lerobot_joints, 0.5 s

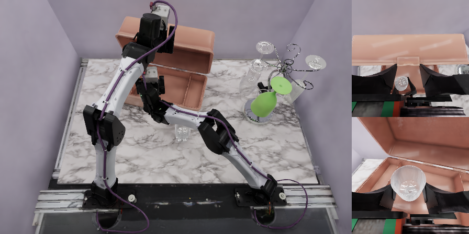R joints 53 146 117 23 50 5, 502 148 136, 99 5 -9, 5 -100 0, 68. L joints -24 119 128 -32 -8 -4, 548 89 329, 89 -24 -38, -26 -97 0, 69. Camera -164 56 955, 50 -2 -87, -2 -100 2
{"right_j1.pos": 52.5, "right_j2.pos": 146.5, "right_j3.pos": 116.6, "right_j4.pos": 22.7, "right_j5.pos": 49.8, "right_j6.pos": 5.0, "right_grip.pos": 75, "left_j1.pos": -23.8, "left_j2.pos": 118.6, "left_j3.pos": 128.4, "left_j4.pos": -32.1, "left_j5.pos": -7.9, "left_j6.pos": -4.0, "left_grip.pos": 76}

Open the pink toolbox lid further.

{"right_j1.pos": 52.6, "right_j2.pos": 146.4, "right_j3.pos": 116.4, "right_j4.pos": 22.1, "right_j5.pos": 49.9, "right_j6.pos": 4.8, "right_grip.pos": 95, "left_j1.pos": -23.9, "left_j2.pos": 118.2, "left_j3.pos": 127.8, "left_j4.pos": -31.4, "left_j5.pos": -8.2, "left_j6.pos": -3.8, "left_grip.pos": 31}
